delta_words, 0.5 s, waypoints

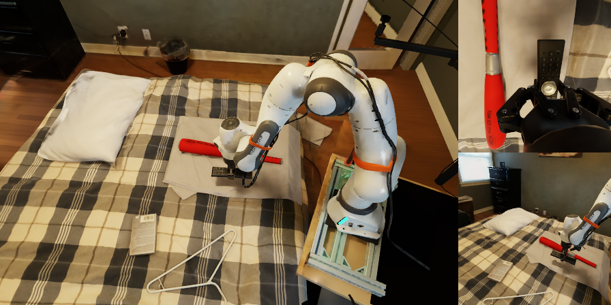R 16 1104 671, 4 100 -2, -7 -2 -100, 49. Camera 1187, 0 81 58, 100 0 0

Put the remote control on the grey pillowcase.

R left 27 down 48 near 7 tipaway 1 cw 1 tipleft 2 close 40
